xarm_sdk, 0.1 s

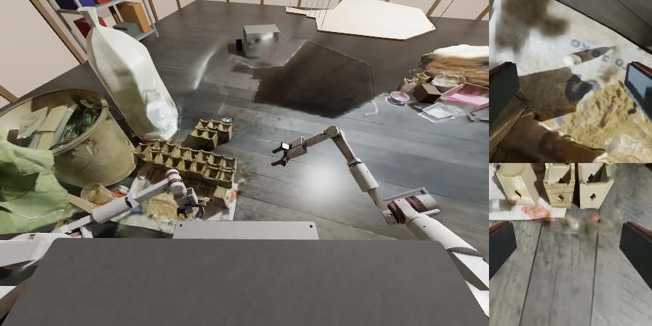R 624 -147 338, 10 66 -74, 99 -15 0, 77. L 361 266 198, -20 -7 -98, -33 95 0, 78. Base. Camera 117 0 1046, 56 1 -83, 1 -100 0
right.set_servo_cartesian([624.2, -146.6, 337.8, 179.9, -42.1, 81.6])
right.set_gripper_position(837)
left.set_servo_cartesian([360.6, 266.1, 197.7, 179.9, -12.0, -161.0])
left.set_gripper_position(842)
base.move(0.0, 0.0, 0.0)

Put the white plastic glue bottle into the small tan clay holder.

right.set_servo_cartesian([624.0, -146.4, 337.6, 180.0, -42.1, 81.6])
right.set_gripper_position(849)
left.set_servo_cartesian([360.9, 265.8, 193.4, 179.8, -12.2, -161.0])
left.set_gripper_position(407)
